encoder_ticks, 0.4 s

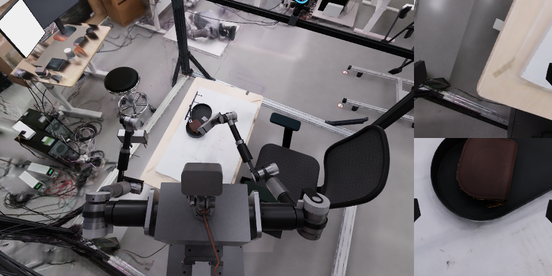R joints 142 -102 -110 -52 21 75 -22, 646 27 139, 37 39 -84, 73 -68 1, 82. L joints -111 -86 103 -110 -10 132 -17, 466 428 174, -2 2 -100, 1 -100 -2, 82. Camera -142 -20 1408, 48 2 -88, 2 -100 -1
3668,882,792,1451,2286,2899,1793,82,780,1070,3216,793,1937,3544,1854,82

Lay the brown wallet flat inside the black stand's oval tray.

3673,898,767,1424,2306,2926,1820,82,776,1072,3214,796,1935,3545,1855,82
